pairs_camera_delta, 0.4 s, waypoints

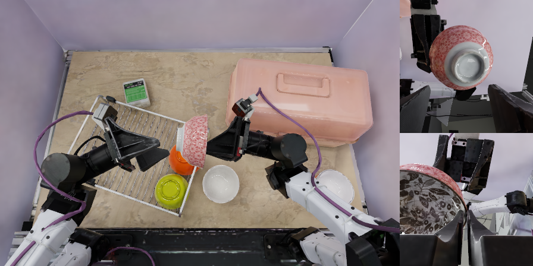R 12 32 565, -97 -23 -6, -13 31 94, 4. L -90 29 521, 88 -47 3, -15 -34 -93, 72. Camera 847, -1 -34 -94

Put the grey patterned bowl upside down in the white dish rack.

R: position x=+0 y=+0 z=-2 rotation rx=+0.8 ry=-0.2 rz=+0.5 grip=-4 | L: position x=-15 y=-7 z=+7 rotation rx=-1.3 ry=-0.2 rz=-3.5 grip=+1
